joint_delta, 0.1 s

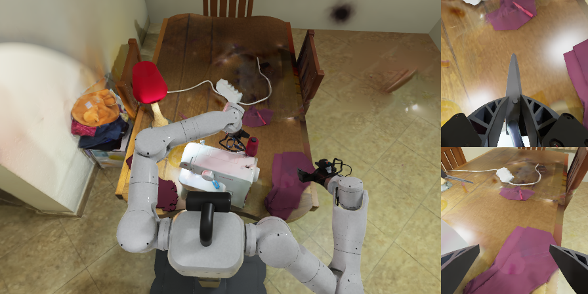R joints 42 39 -26 -119 42 50 47, 357 -413 267, 73 31 -61, 38 -92 -2, 89. L joints -10 -84 7 -71 -159 44 65, 520 -92 245, 32 -14 -94, -40 -92 0, 24. Camera -182 -26 1272, 53 0 -85, 5 -100 3

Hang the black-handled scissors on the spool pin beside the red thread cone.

L502501501498503497499476
